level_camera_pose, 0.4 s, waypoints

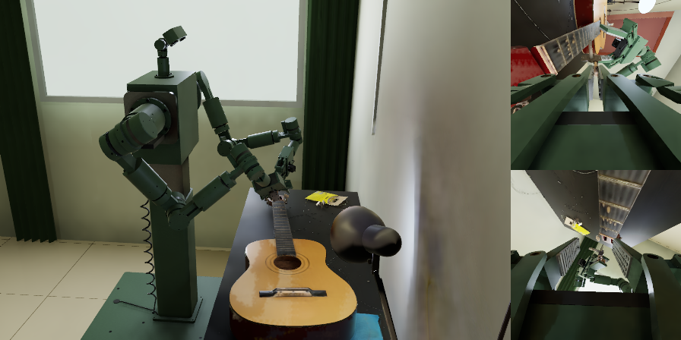R 92 728 1738, 27 53 80, -91 40 4, 55. L 75 719 1822, -32 23 -92, -3 -97 -23, 6. Camera 891, 0 34 94, 100 0 0
R523682685527553580409540504055 L519680705468523408497403477006

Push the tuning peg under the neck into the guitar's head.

R523692681500575566400504496078 L501686727459542419511414450000
